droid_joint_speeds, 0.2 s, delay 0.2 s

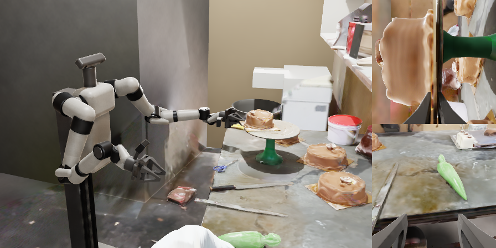R joints 12 20 30 -145 25 55 -16, 558 -310 190, 97 10 -23, 10 -99 0, 49. L joints -9 36 23 -80 -52 -39 -6, 644 435 173, 97 -23 0, 0 0 -100, 7. Torso joints 640. Base. Camera 1193 -1467 871, -39 85 -34, 91 42 0

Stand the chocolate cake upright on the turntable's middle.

[0.00, 0.00, 0.00, 0.00, 0.00, 0.00, 0.00, 0.44, -0.02, 0.00, 0.00, 0.05, 0.00, 0.00, 0.04, 0.83, 0.000, 0.000, 0.000, 0.00]
